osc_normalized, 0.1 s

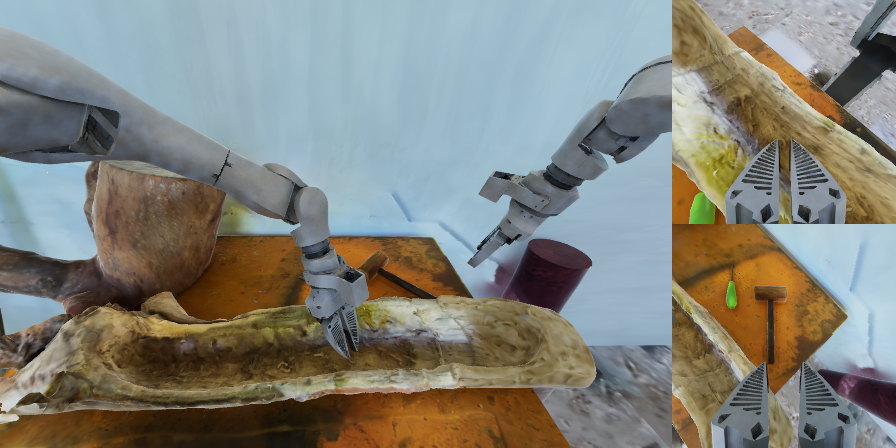R 380 -343 206, 30 17 -94, 74 -66 12, 59. L 215 -11 68, -25 -28 -93, -73 69 -1, 18. Base. Camera -117 24 581, 87 -1 -50, -1 -100 1

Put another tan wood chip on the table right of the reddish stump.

[0.000, 0.000, 0.000, 0.000, 0.000, 0.000, -0.01, -0.002, -0.007, -0.008, 0.001, -0.002, 0.004, 0.71, 0.000, 0.000, 0.000]
